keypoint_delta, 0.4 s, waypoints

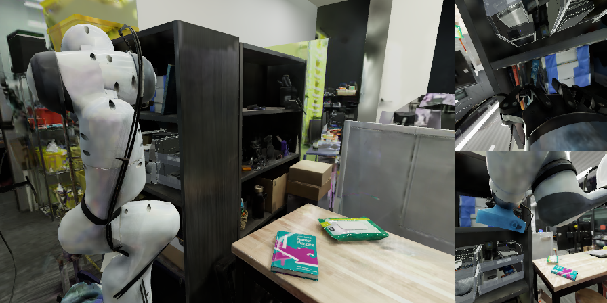R -344 26 1078, 69 12 71, -67 -28 69, 53. Camera 580, 0 23 97, 100 0 0

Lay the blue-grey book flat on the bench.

R536468476506479498501464499
